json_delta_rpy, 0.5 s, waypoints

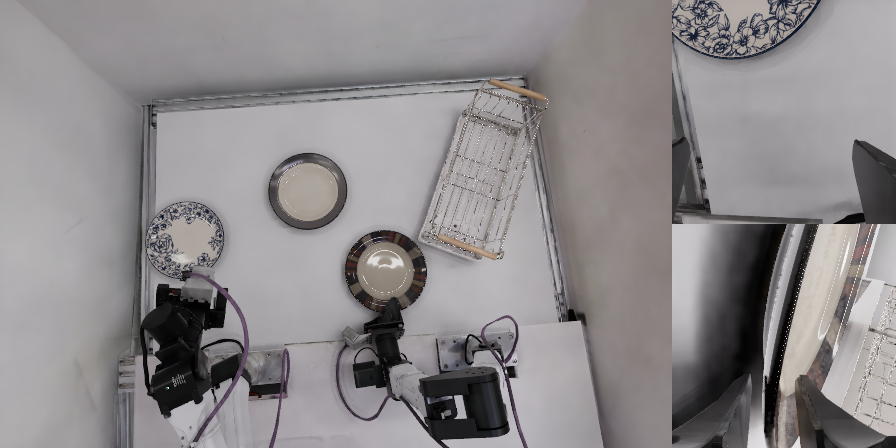R 138 -93 19, 90 6 -43, 43 4 90, 25. L 190 385 181, 64 17 -75, -13 -94 -32, 86. Camera 194 55 1031, 17 -1 -98, -7 -100 0

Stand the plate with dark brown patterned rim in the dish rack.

{"right": {"position": {"x": -0.4, "y": 1.3, "z": -1.8}, "rotation": {"roll": 0.0, "pitch": 0.7, "yaw": -0.4}, "grip": 0.00}, "left": {"position": {"x": 0.1, "y": 0.0, "z": 0.2}}}
